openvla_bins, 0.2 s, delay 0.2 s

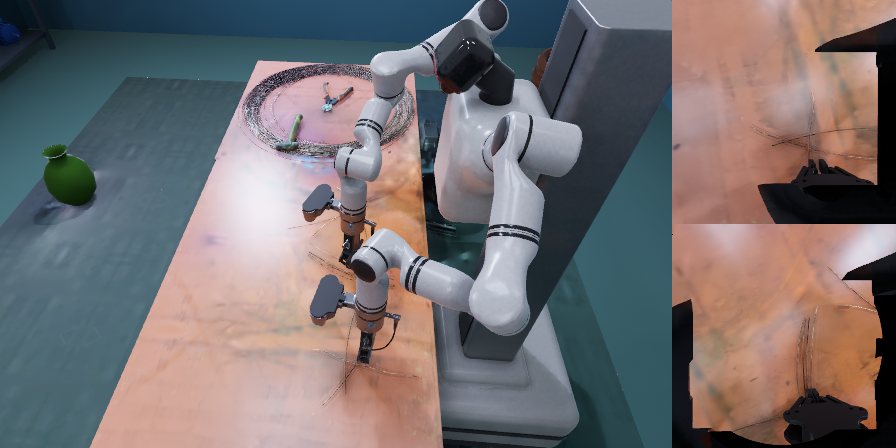R 38 104 1148, 0 69 72, 48 -63 61, 2. L 65 284 970, 0 70 72, 28 -69 67, 11. Camera 930, 0 -70 -71

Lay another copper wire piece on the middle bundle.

127 127 128 128 128 129 0 128 127 128 128 128 128 49
